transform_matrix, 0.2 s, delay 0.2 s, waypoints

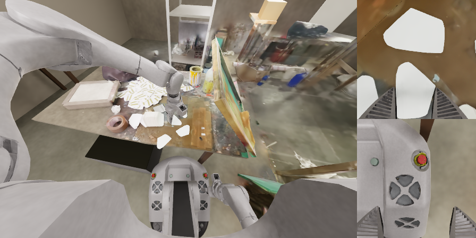R 42 -229 -330, 4 0 -100, -1 -100 0, 119. L 455 43 15, 0 0 -100, -64 77 0, 65. Base. Head 0 55. Camera 52 24 609, 57 -1 -82, -1 -100 1
right matrix: 0.999 -0.006 0.035 0.042 -0.006 -1.000 0.003 -0.229 0.035 -0.003 -0.999 -0.330; gripper: 0.119
left matrix: -0.771 -0.637 0.003 0.455 -0.637 0.771 0.002 0.043 -0.004 -0.001 -1.000 0.015; gripper: 0.065
base: 0.000 0.000 0.000
head: 0.000 0.964

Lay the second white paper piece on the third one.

right matrix: 0.999 -0.007 0.034 0.042 -0.007 -1.000 0.002 -0.229 0.034 -0.002 -0.999 -0.331
left matrix: -0.766 -0.643 -0.002 0.454 -0.643 0.766 -0.002 0.045 0.003 0.000 -1.000 0.030; gripper: 0.060
head: 0.000 0.962
